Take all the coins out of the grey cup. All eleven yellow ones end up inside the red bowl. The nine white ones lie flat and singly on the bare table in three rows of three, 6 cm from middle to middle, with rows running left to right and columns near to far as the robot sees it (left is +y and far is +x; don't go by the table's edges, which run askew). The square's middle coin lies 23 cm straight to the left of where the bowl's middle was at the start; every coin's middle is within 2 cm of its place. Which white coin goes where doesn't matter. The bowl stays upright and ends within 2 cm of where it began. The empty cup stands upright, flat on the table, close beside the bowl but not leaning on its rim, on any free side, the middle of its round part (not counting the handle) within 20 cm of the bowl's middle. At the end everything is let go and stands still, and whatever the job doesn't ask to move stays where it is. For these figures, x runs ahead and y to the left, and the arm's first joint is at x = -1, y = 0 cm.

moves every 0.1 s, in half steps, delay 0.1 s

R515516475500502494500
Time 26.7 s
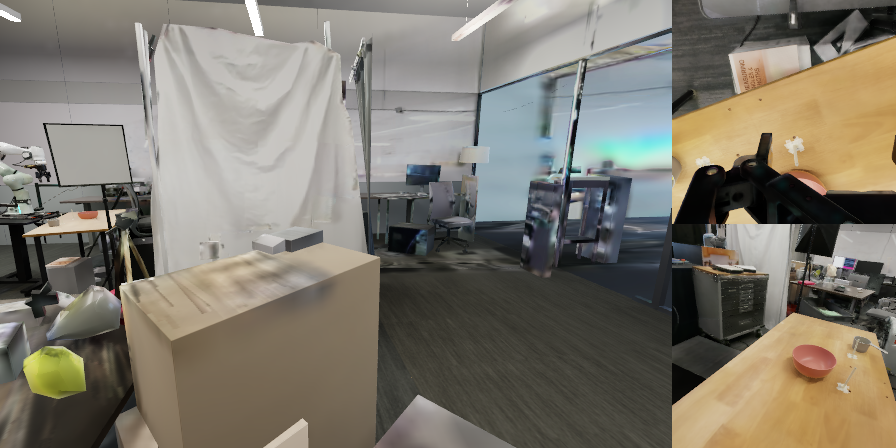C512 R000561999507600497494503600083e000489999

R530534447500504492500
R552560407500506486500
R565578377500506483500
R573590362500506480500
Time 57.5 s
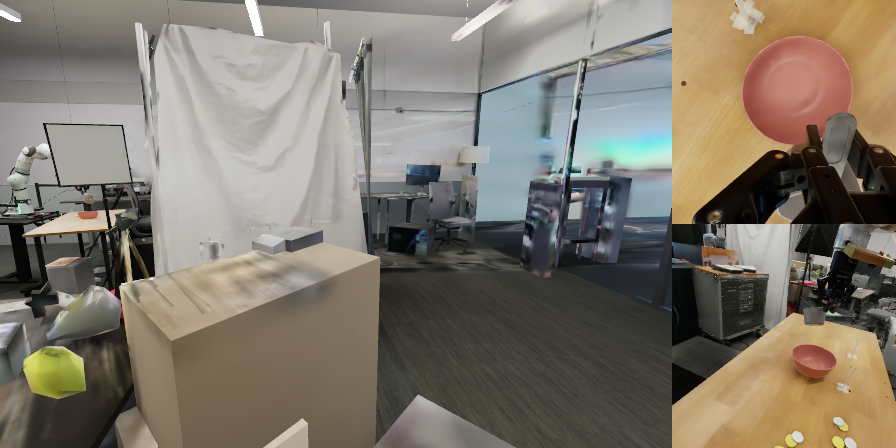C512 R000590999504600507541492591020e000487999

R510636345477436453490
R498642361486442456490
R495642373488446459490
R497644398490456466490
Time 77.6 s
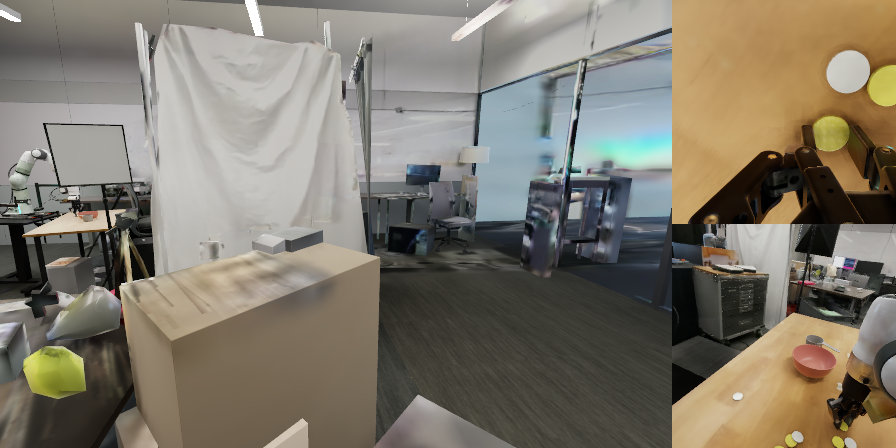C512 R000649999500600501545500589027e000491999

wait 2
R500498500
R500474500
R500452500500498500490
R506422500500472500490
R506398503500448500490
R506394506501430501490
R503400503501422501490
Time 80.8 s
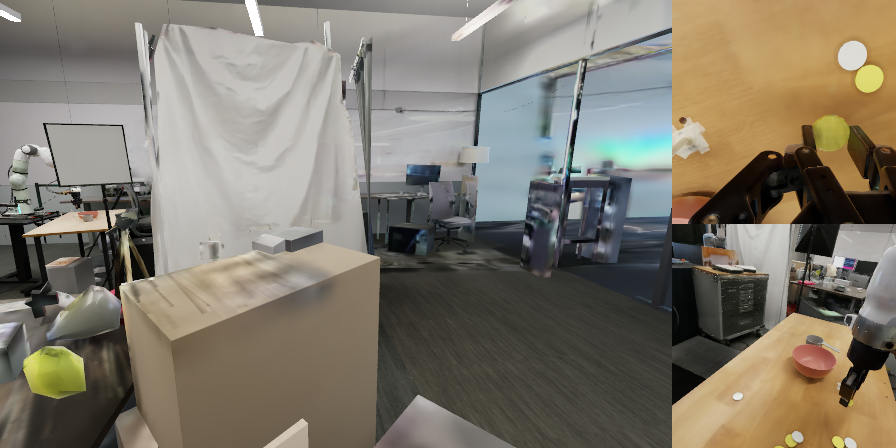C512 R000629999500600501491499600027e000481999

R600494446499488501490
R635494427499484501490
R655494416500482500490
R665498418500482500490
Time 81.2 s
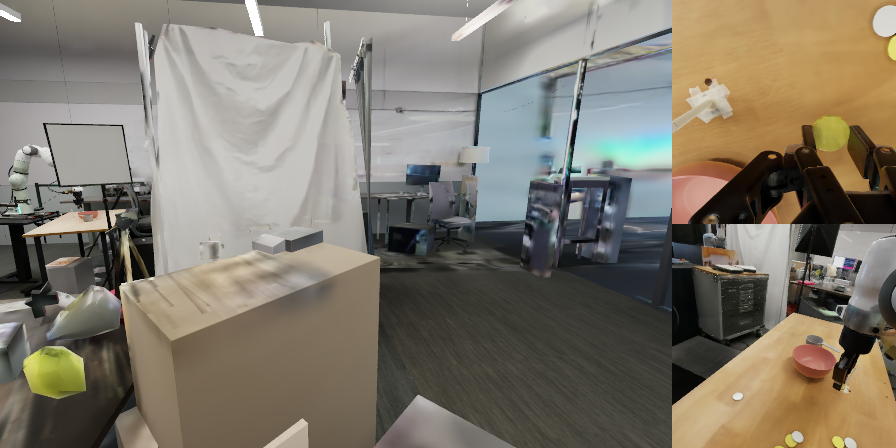C512 R000626999500600500484501599027e000483999

R667504424501482501490
R669506433503480503490
R663528442503482503490
R658546446504482502490
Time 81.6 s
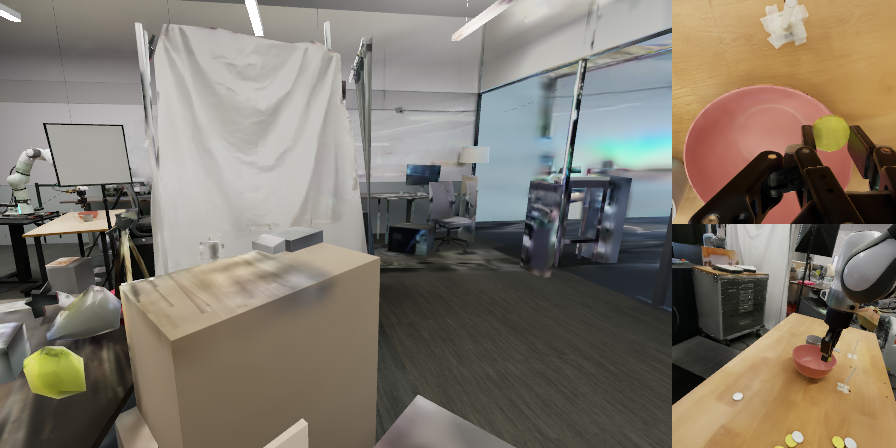C512 R000623999500600497475503597027e000491999

R623590466504488502490
R590624484507494502490
R555632503507498502490
R538622514507500502490
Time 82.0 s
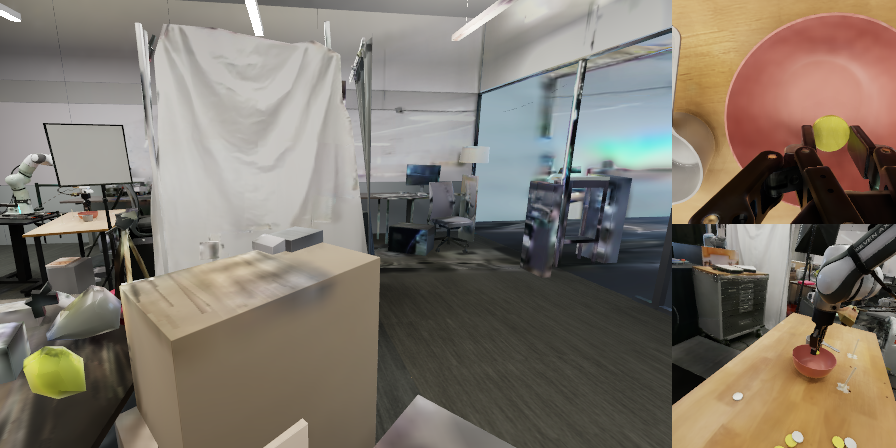C512 R000632999499600497468503595027e000504999

R532580516506500497490
R529542516507502496490
R525516515509502495514e512518486
R521504513509502495514
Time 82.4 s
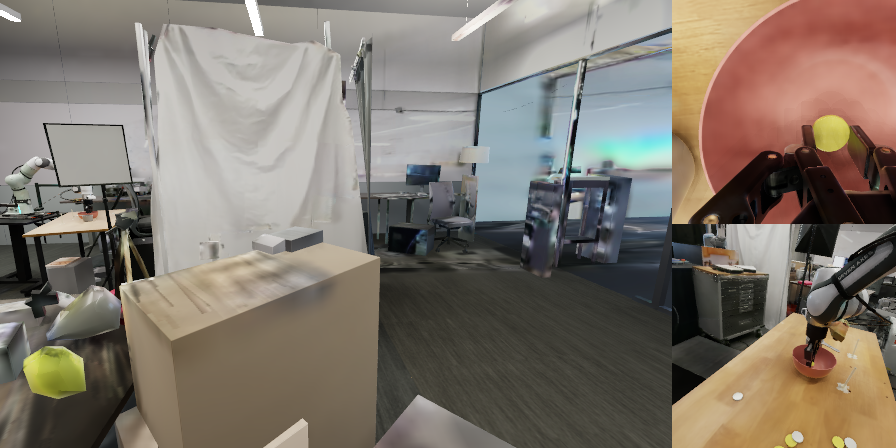C512 R000644999497600496467503594027e000514999

R517502512509502495513
R512504510507502496507
R510474510506502497500
R507446507
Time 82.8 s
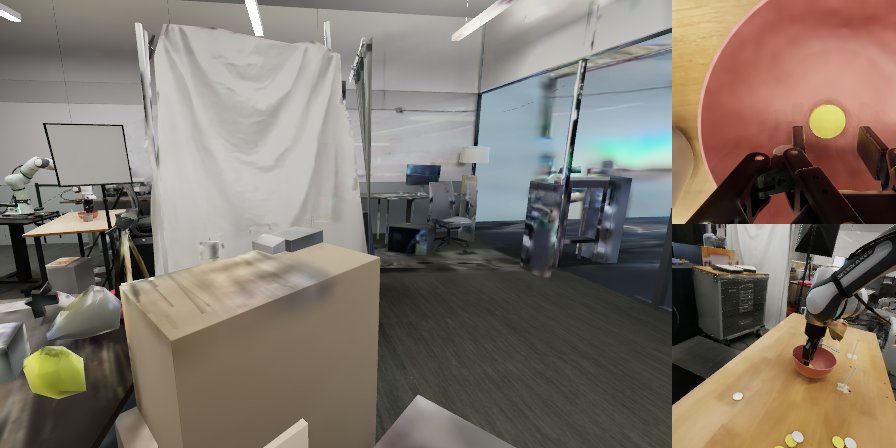C512 R000644999499600498468501595041e000513999

R494400514503500497500
R477362519503498500500
R425382546501488504500
R377418568500478506500
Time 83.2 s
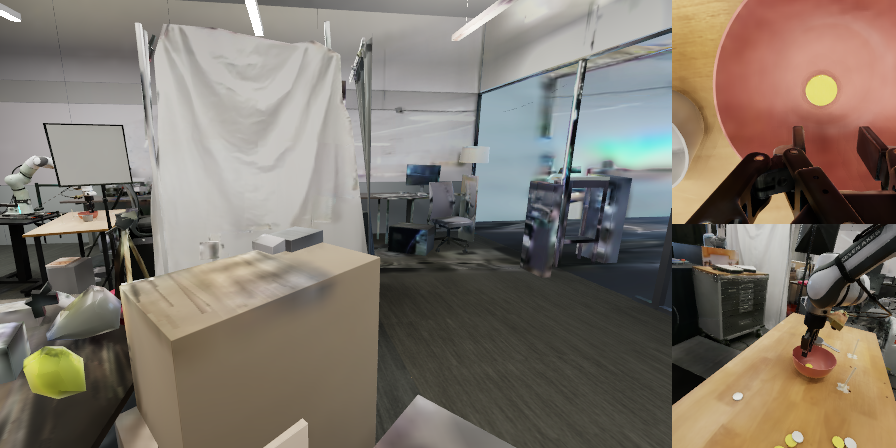C512 R000633999502600500467500595040e000509999

R338466585497472506500
R321498590494470506500
R318514590494474503500
R320518586496480501500
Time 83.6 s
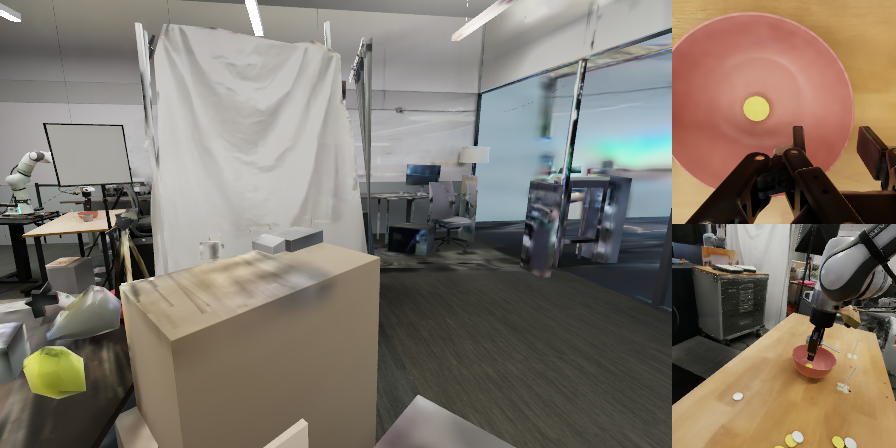C512 R000627999500600501456499590040e000496999

R322516583497484500500
R327514582497486500500
R330510582496490498505
R332510585496492498505
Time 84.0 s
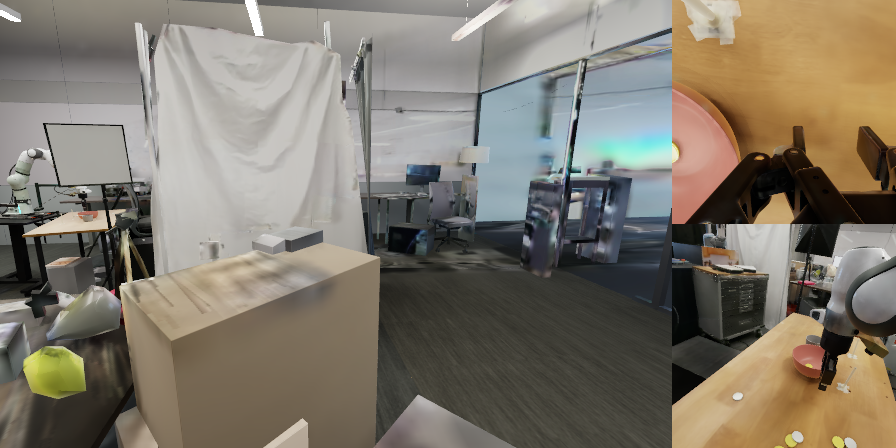C512 R000633999499600501447499585041e000489999

R347528577497494497505
R363546567499494499500e470482512
R403562540e501504513
R439570517
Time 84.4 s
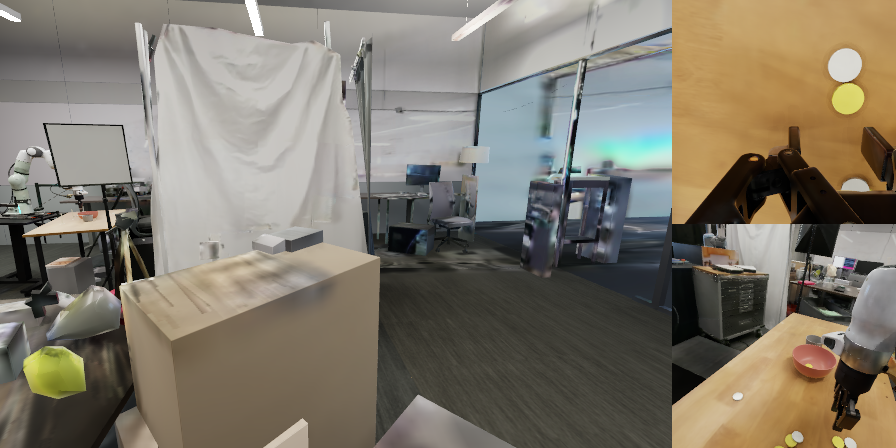C512 R000639999499600500442499582046e000485999

R472556499
R490544493
R497530494
R500520500
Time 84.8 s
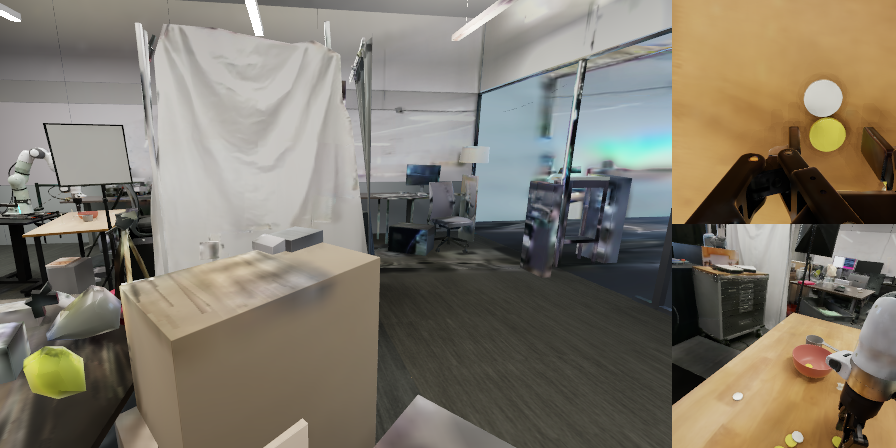C512 R000647999499600500441500581046e000488999

R501516504
R500514506
R498512504
R498510504
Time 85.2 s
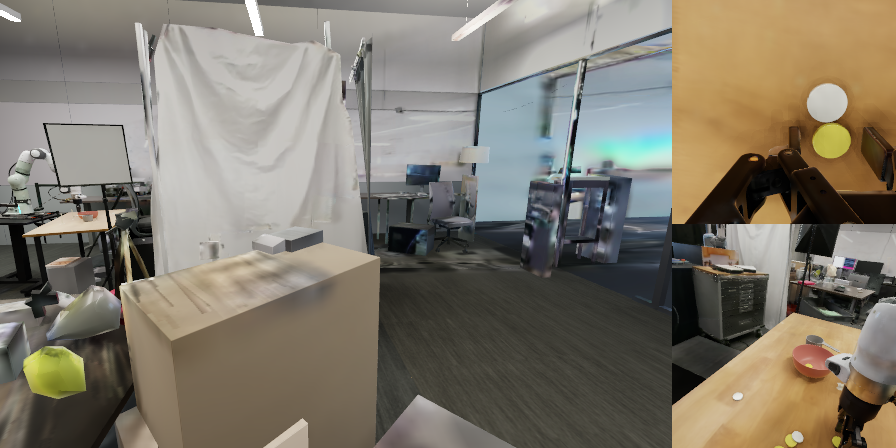C512 R000649999499600500442500581046e000489999

R500506503
R500504503
R500504503
R498504504
R498504504
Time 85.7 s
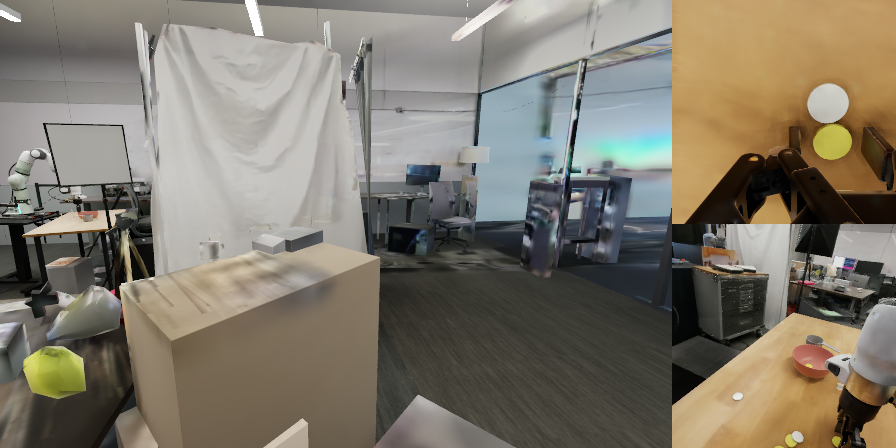C512 R000649999499600500442500581046e000490999

R497504503
hold
hold
hold
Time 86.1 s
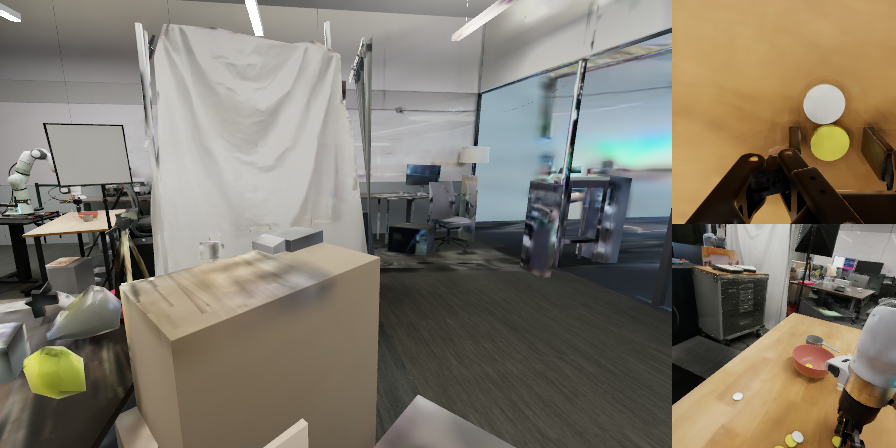C512 R000650999499600500443500582046e000490999

hold
R501498499
R500496497
R500498497500500500460
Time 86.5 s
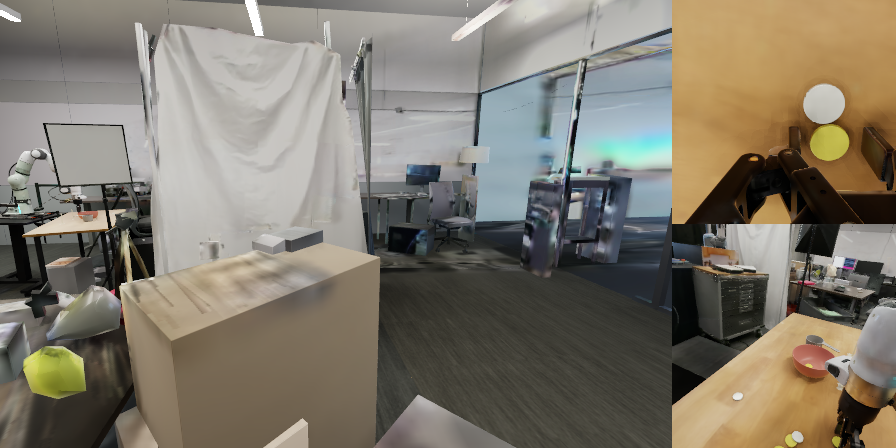C512 R000650999499600500443500582046e000490999

R500498497500500500460
R500498497500500500460
R496496496500500500466
R496472493499500501474
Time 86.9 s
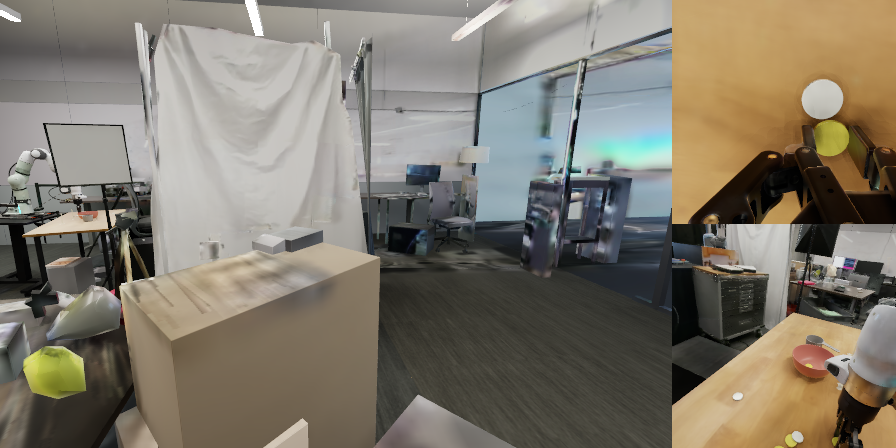C512 R000649999500600500443500582027e000489999

R496450493499502501474
R515422481499524501474
R531398468499544501490
R545394457501562501490
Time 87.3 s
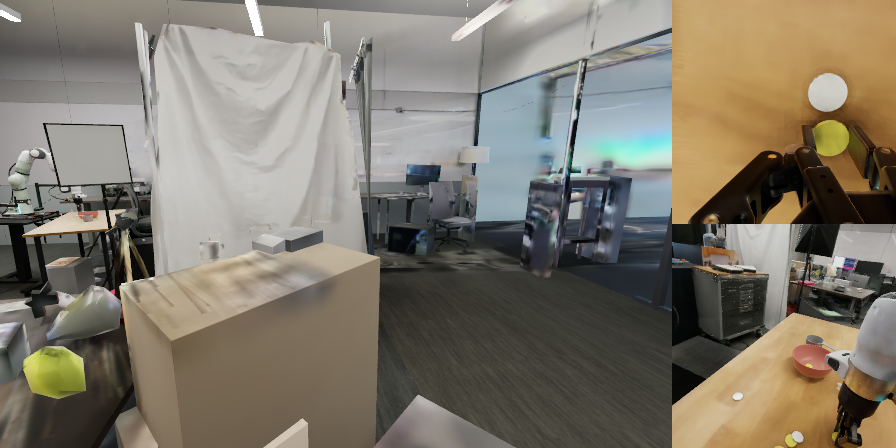C512 R000645999501600499448501586027e000488999

R551402452501572501490
R542422457503566503490
R532440467501556504490
R513462485501536504490
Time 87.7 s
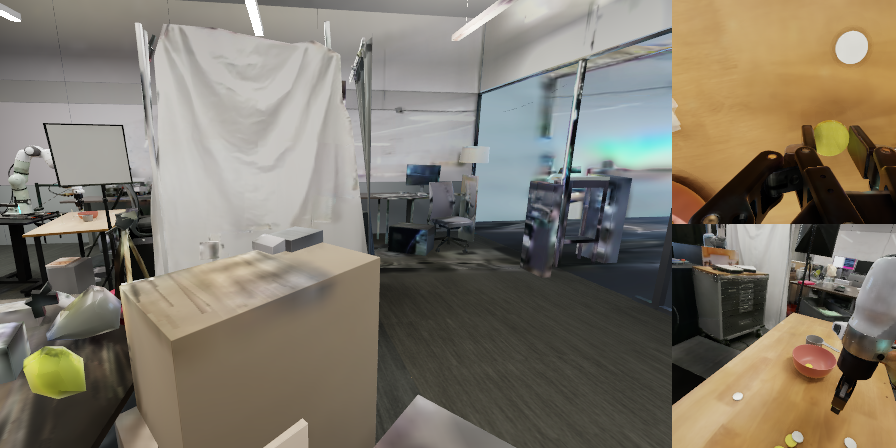C512 R000633999502600499479501598027e000483999

R499476499501520504490
R489484505501510504490
R486488508501504504490
R486488505
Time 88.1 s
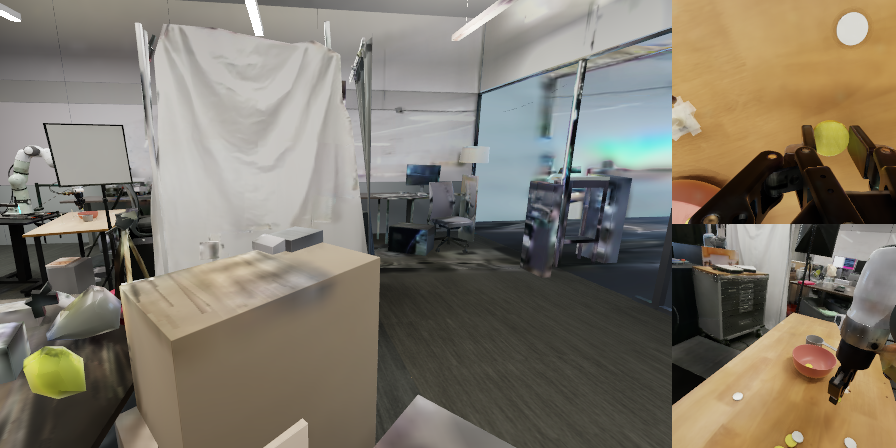C512 R000630999502600499491501600027e000483999

R486488502
R489488503
R493488504
R494490503
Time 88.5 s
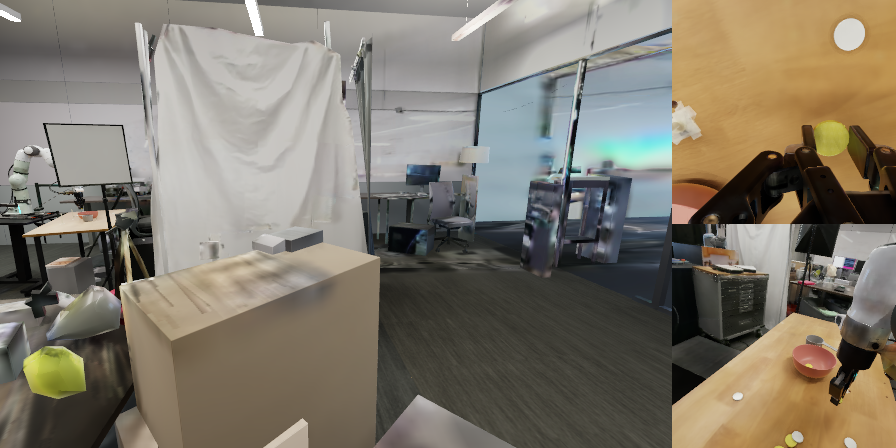C512 R000630999500600498491502600027e000483999

R494496503
R496500501
R496502501
R497504500
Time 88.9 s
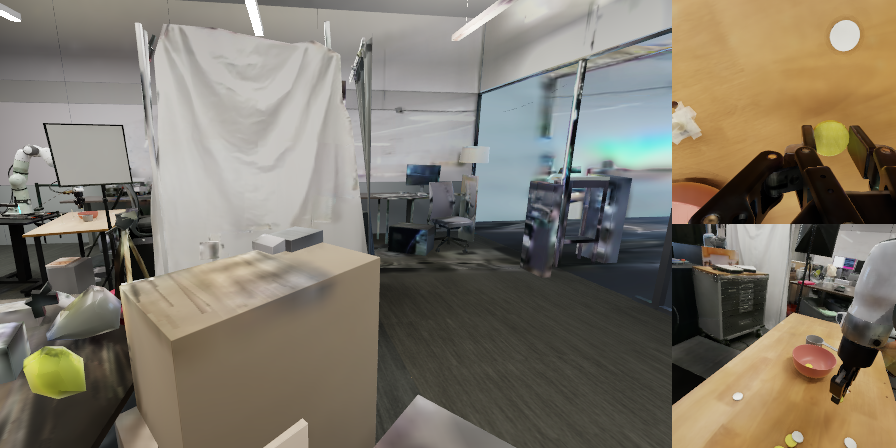C512 R000629999500600499492501600027e000482999

hold
hold
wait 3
R526496481
R550490463
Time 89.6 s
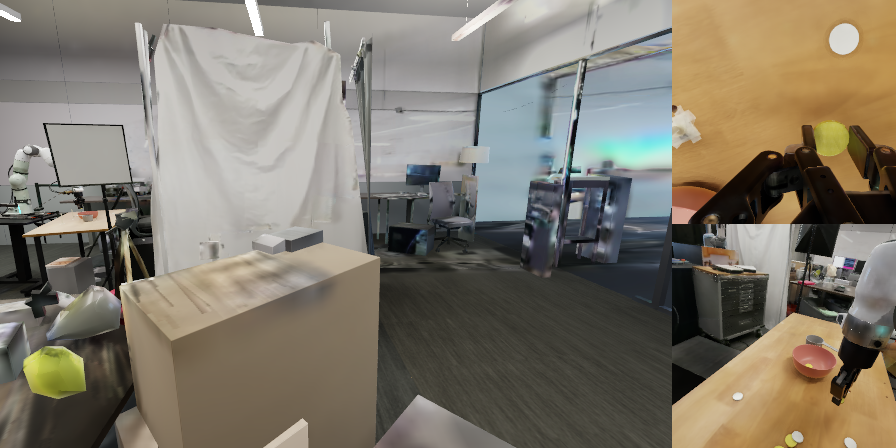C512 R000629999500600499492501600027e000482999

R589484432
R618480407
R640484392
R649490386
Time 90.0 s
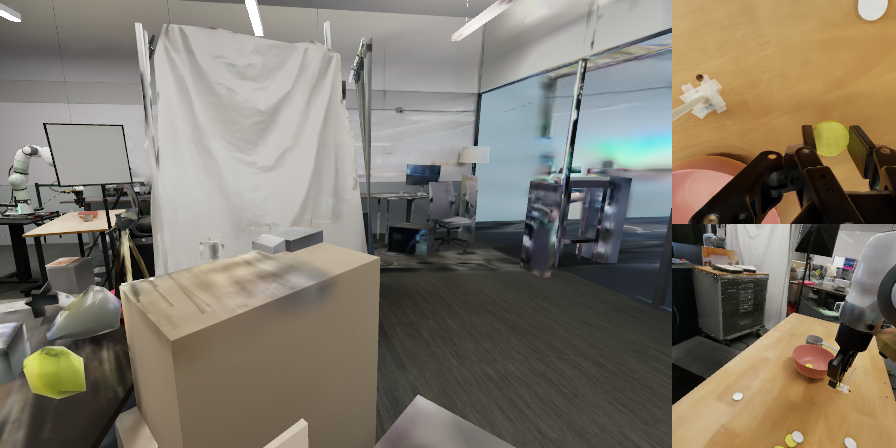C512 R000624999502600500492500600027e000483999

R651496389
R653500393498496504490
R638536407498496504490
R624570418498496504490
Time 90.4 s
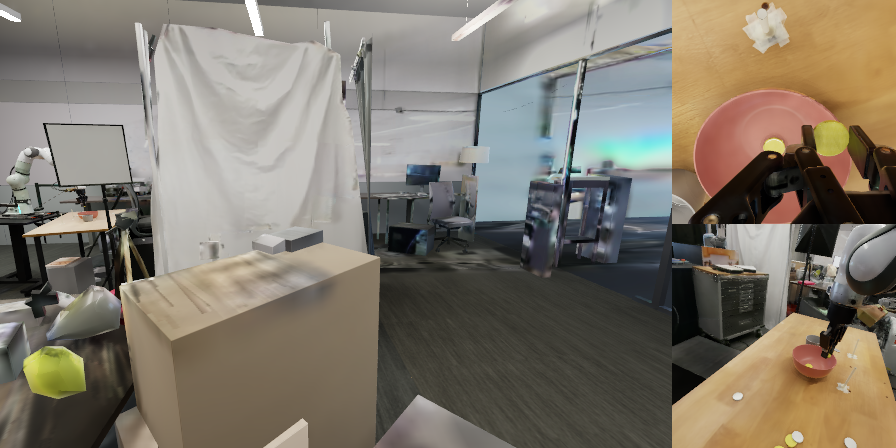C512 R000619999502600501493500600027e000489999

R586616448498498507490
R556648475498498507490
R533646494500498506490
R527630499
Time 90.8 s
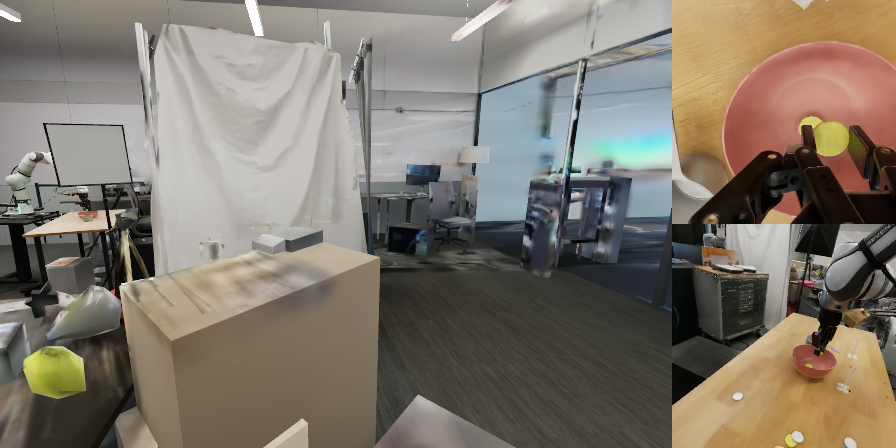C512 R000631999500600500492500600027e000500999

R523586498
R521550493
R520526492501498499514
R519516493501498499514
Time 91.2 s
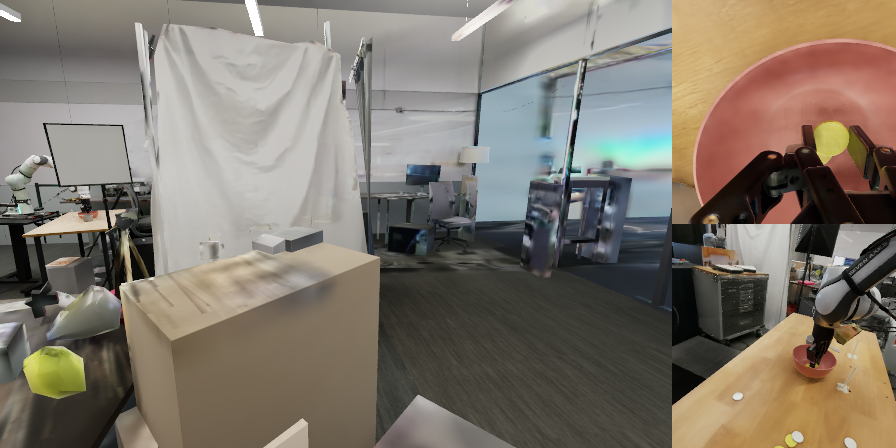C512 R000642999499600499492501600027e000508999

R514514495501498499514
R509516495500500500507
R504482496
R503444497
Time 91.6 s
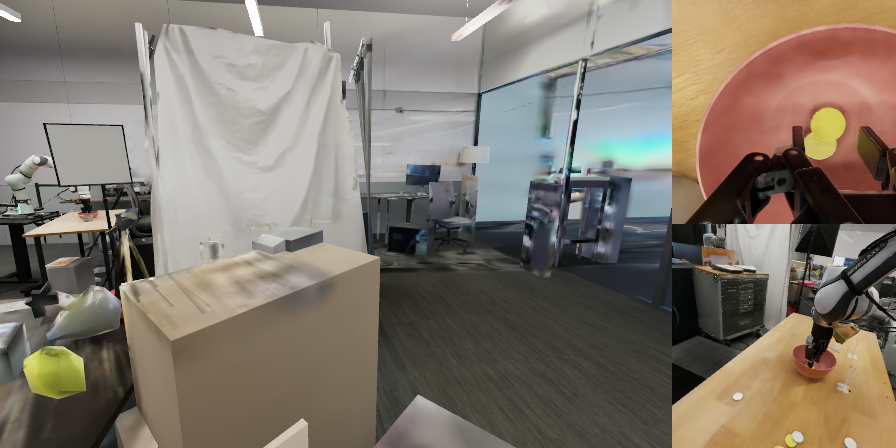C512 R000643999500600500492500600041e000508999

R484396512
R457356522
R403380548e401384503
R351420573e388378510
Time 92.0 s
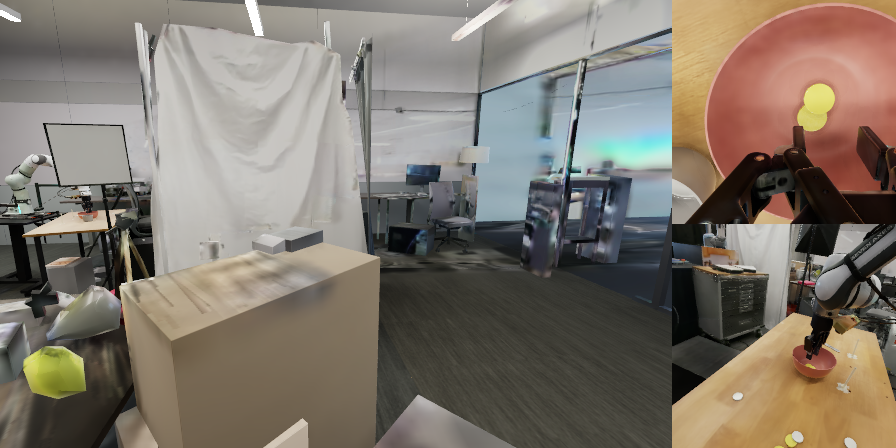C512 R000632999502600501491499600040e000504999

R311472589497502506500
R297502597496502504500
R295516595
R298516593
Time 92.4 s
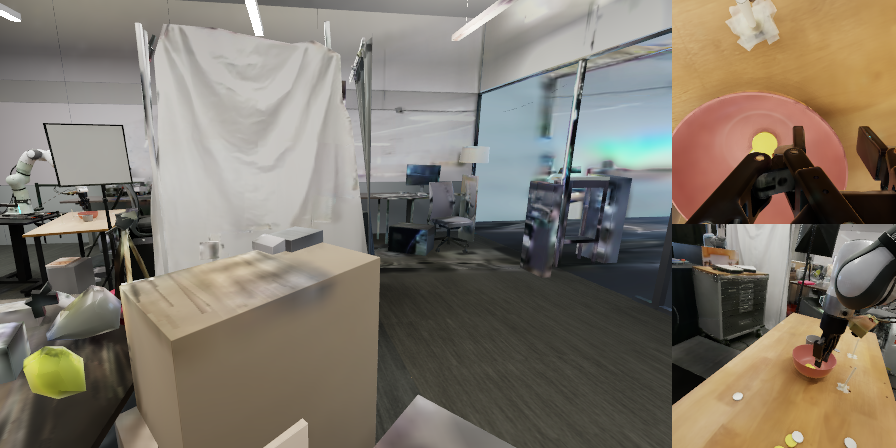C512 R000628999500600502490498599040e000491999

R304514590497504500505
R307510590497504500505
R321524582499504499505
R334540575
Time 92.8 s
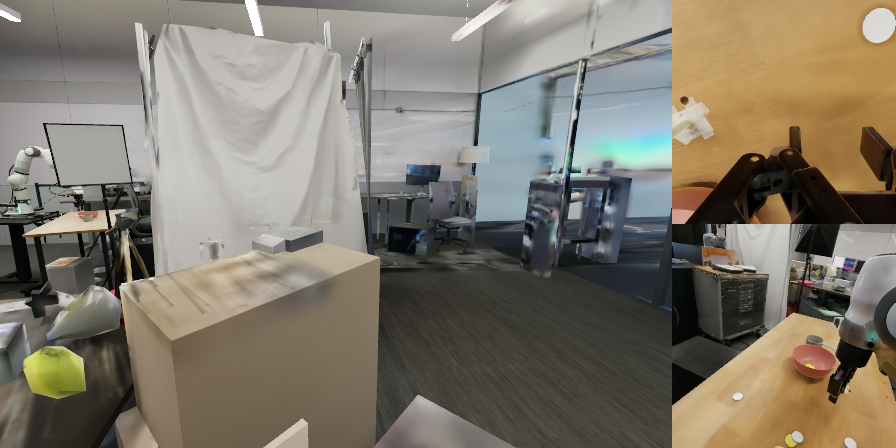C512 R000634999499600501490499599045e000485999

R379558549
R419570528
R456556509
R479542498
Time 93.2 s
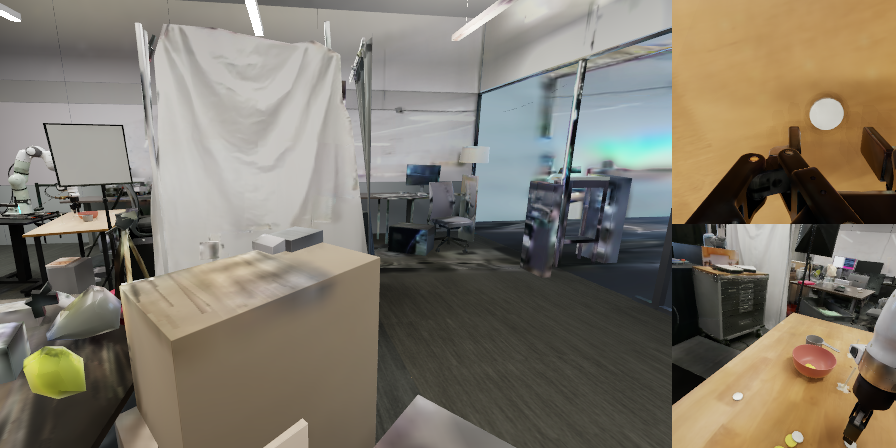C512 R000643999500600501489499599046e000484999

R487528495
R493518498
R496512501
R496510504
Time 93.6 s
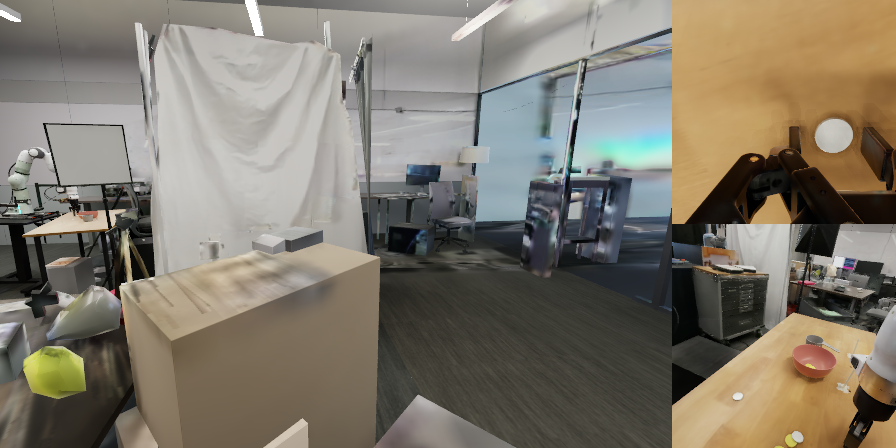C512 R000648999500600500491500600046e000487999

R494506503
R494504503
R494500503
R494500503
